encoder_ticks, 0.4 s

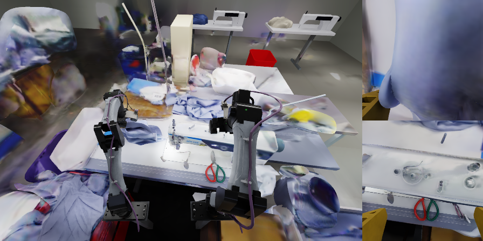R joints -13 77 98 -83 -6 -12, 274 -256 319, 47 -1 -88, 1 -100 1, 93. L joints 11 145 145 -83 -5 95, 498 325 108, 11 11 -99, -99 -11 -12, 61. Camera -126 -52 828, 66 -1 -75, -1 -100 1
1897,2923,3160,1098,1983,1908,93,2175,3696,3701,1102,1991,3129,61

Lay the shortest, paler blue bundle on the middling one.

1897,2923,3160,1098,1983,1908,93,2193,3687,3675,1118,2006,3184,21
